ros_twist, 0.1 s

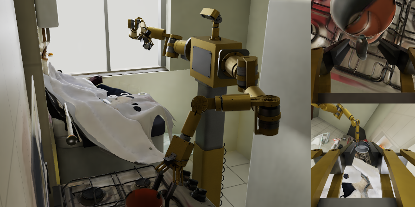R 359 -67 537, 23 94 -24, 81 -5 58, 27. L 568 726 116, 48 15 -87, 31 -95 0, 63. Camera 936 1678 854, -32 -88 -34, -94 34 0

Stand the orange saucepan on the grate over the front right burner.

right_twist: {linear: {x: 0.000, y: 0.000, z: 0.000}, angular: {x: 0.00, y: 0.00, z: 0.00}}
right_gripper: {position: 0.000}
left_twist: {linear: {x: 0.009, y: 0.002, z: -0.074}, angular: {x: 0.02, y: -0.11, z: -0.07}}
left_gripper: {position: 0.064}
